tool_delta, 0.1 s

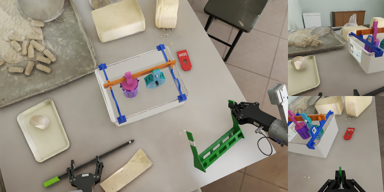R 276 852 266, -62 50 60, 77 25 59, 4. L -185 918 98, -14 31 94, 99 0 14, 70. Camera 968, 0 94 33, 100 0 0

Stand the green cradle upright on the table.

R504489494502517496496 L500500500500500500501
